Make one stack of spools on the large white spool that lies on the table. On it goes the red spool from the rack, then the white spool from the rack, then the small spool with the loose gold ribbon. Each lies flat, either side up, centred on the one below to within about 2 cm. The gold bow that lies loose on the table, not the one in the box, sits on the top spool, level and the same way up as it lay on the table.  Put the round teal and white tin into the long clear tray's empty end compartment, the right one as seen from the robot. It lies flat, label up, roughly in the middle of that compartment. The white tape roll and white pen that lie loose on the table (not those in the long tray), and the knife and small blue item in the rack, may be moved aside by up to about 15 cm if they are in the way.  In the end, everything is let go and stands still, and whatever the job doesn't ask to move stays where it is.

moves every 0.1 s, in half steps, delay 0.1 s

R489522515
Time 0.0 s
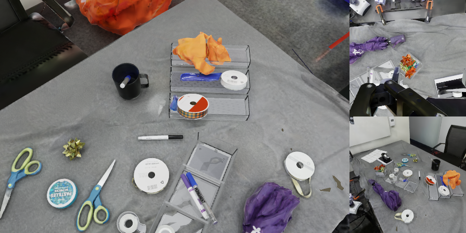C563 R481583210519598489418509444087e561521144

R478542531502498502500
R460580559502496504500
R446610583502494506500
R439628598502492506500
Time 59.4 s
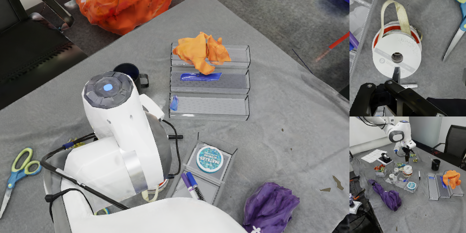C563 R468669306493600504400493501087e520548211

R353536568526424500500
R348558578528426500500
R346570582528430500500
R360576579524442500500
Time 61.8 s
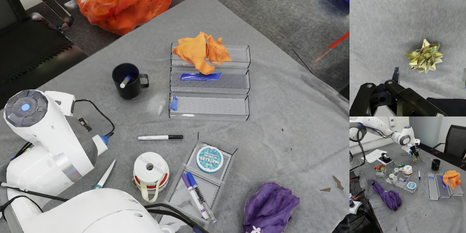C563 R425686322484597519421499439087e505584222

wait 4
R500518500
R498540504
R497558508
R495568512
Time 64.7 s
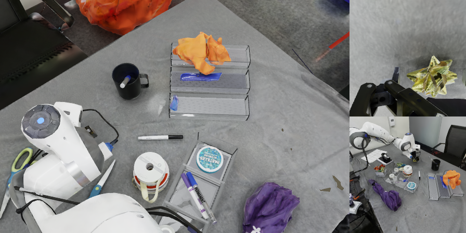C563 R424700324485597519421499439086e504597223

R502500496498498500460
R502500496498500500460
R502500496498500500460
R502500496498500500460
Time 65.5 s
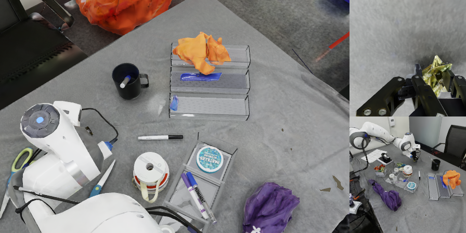C563 R424699324484597520421500439033e504597223

R504506494498500498467
R504506494498500498467
R504506494
R504506494
R504506494
R504506494
R511476487
R515448481
R538412470
R561382460498500500469
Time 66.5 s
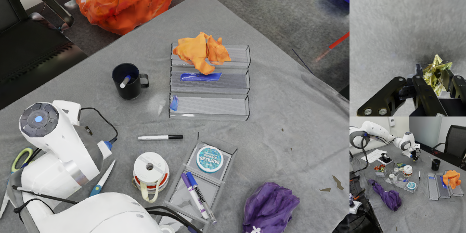C563 R424697324485597519421500439031e504593223

R604366451498500500469
R640364439498500500469
R669380425
R687398406
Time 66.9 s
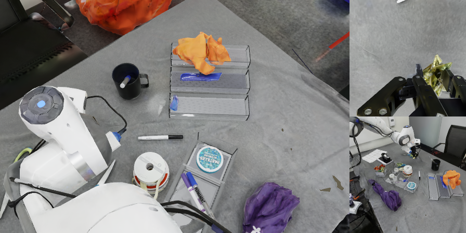C563 R435680323485597521421501439031e510573221

R694428391
R694442387
R673458397
R655470408
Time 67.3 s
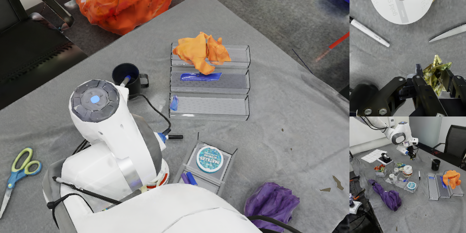C563 R462670315487597518421501439031e523551215

R615478426504500506490
R582486439504500506490
R545486457504502506490
R518484471504502504490
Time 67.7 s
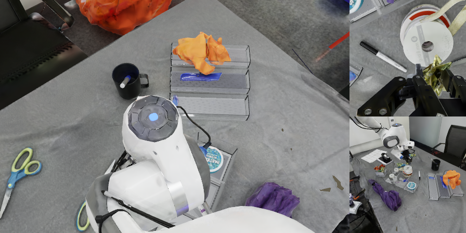C563 R480669307486598517421500438031e532541210

R503482482504502504490
R499482488506502504490
R501482492506502504490
R501482492506502504490
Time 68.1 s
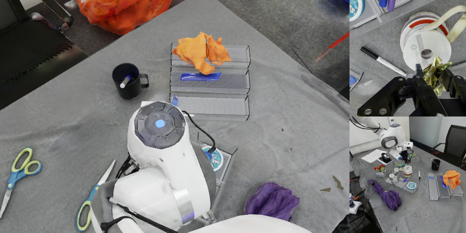C563 R482669305486598517421500438031e533539208

R503484492
R502488494
R502494496
hold
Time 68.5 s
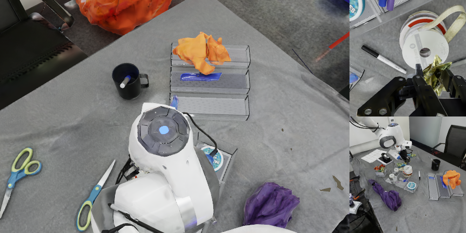C563 R482667304485597520421500439031e533538206

hold
R500504504
R498502504
R498502504
R498502504
R498502504
R498502504
R498502504
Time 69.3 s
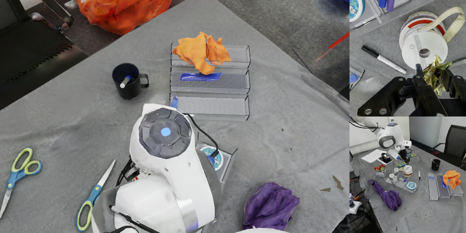C563 R482667303485597520421500439030e534537206

R498502504
R498502504
R498502504
R498502504
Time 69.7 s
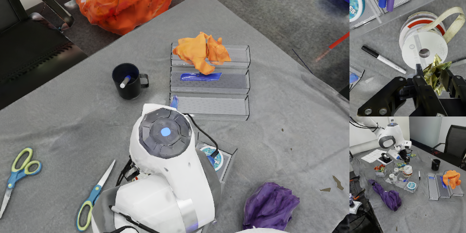C563 R482667303485597520421500439030e534537206

R498502504
R498502504
R500502504
R500504504498500500476
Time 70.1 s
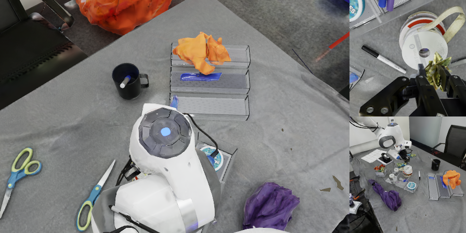C563 R482667304485597520421500439023e534537206

R500502502498500500479
R500502502498500500479
R500500500498500500479
hold
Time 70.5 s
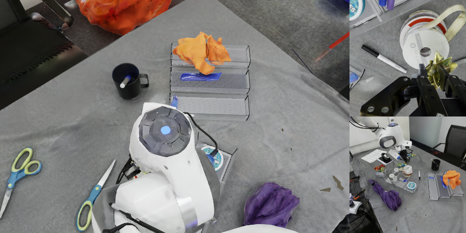C563 R482667304484597520421500439021e533538207

hold
R500500496
R502500496
hold
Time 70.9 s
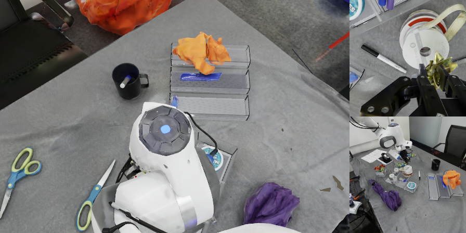C563 R482667304484597519421499439021e533538207

hold
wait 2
R500516500
R500536502
R502550506
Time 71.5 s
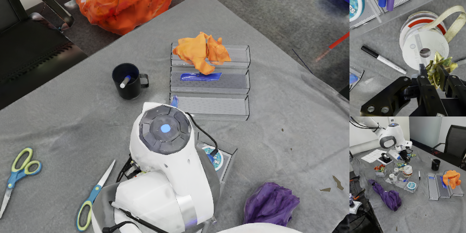C563 R482668304485597519421499439021e533538207

R499558510
R497548514
R497538516506500502490
R495526514506500502490
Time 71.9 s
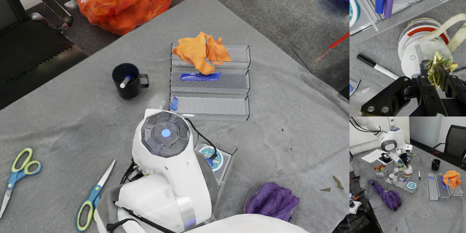C563 R483674303485598516421498439021e532541210

R497518514506500502490
R497514512506500502490
R497514510
R497514510
R497514510
R497514510
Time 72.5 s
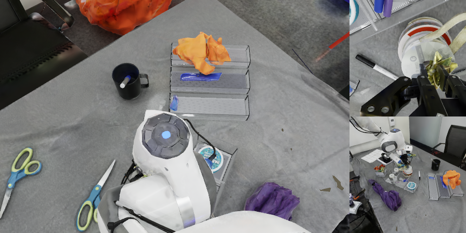C563 R482676304485597517421499439021e532542211

R500514506
R500514504
R502514502
R502514502
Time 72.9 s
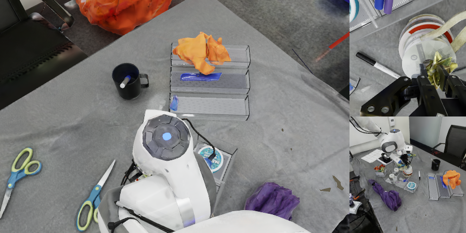C563 R482676305484597519421499439021e532543211

R502514502502500500540
R502514500502500500540
R502514500502500500540
R500512500500500500540
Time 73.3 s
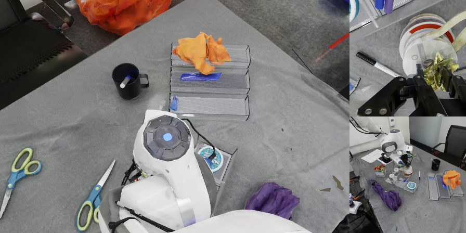C563 R482677305484597519421499439034e532543212

R500508496500500498540
R498502496500500498540
R498496500500500500531
R498492500500500500522
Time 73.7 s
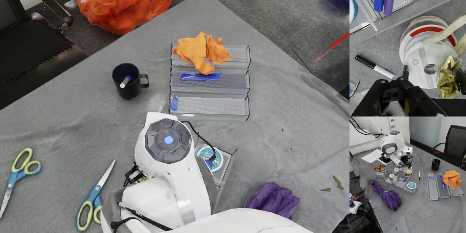C563 R482679305484597519421499439069e532544213

R498490502502500500513
R498490502
R500490502
R500492500
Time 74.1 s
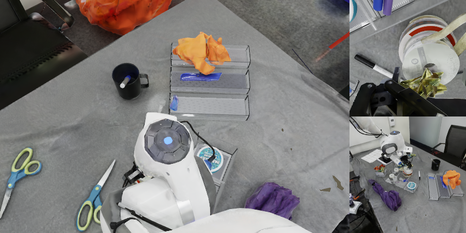C563 R482679305484597519421499439087e532544213

R502492500
R502494498
R504494498
R504496496
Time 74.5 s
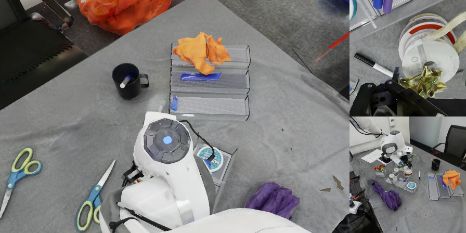C563 R482678305484597520421499439087e532544213

R504496496
R504470494
R504444494
R507412490
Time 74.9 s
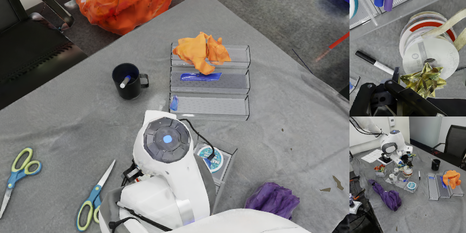C563 R481676306483596521421500439087e532543212

R509390483
R516380473494502498500
R520378465494502498500
R523402463494502498500
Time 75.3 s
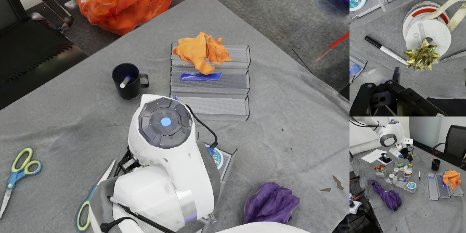C563 R481661307483596522422500438087e534537205

R523426463494502498500
R518462469494502500500
R514488475494504500500
R511504481494504500500
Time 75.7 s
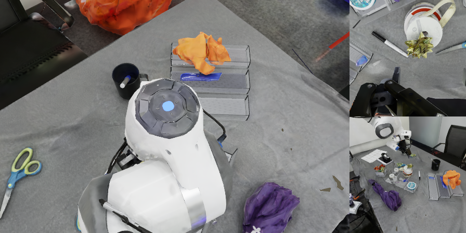C563 R483648304484596522422501438087e537531197

R509510485494504500500
R509508489494502500500
R507506490494502500500
R505504492
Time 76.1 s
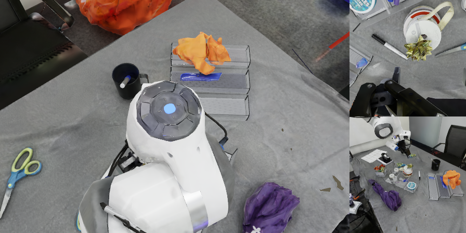C563 R484649303485597521422501438087e537530196

R502502496
hold
hold
R496498500
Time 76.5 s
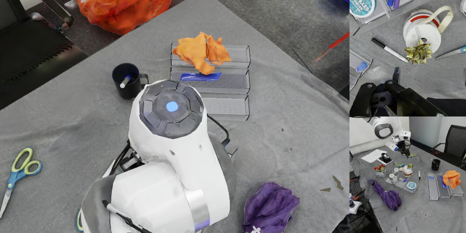C563 R484649302485597519421500439087e538530197

R496498500
hold
hold
hold
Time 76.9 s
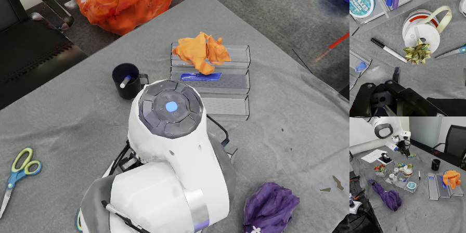C563 R484649302485597519421500439087e538530197

hold
hold
hold
hold
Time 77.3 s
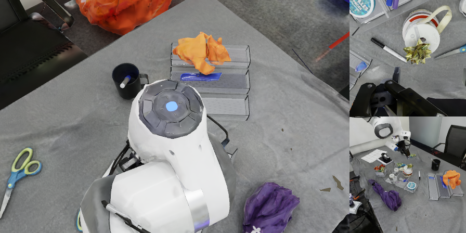C563 R484649302485597519421500439087e538530196

hold
hold
hold
hold
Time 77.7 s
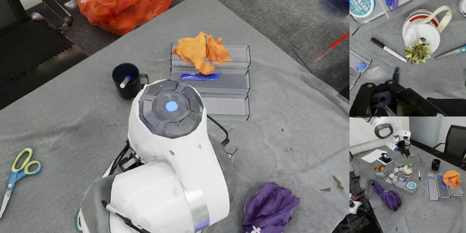C563 R484649302485597519421500439087e538530196

hold
hold
hold
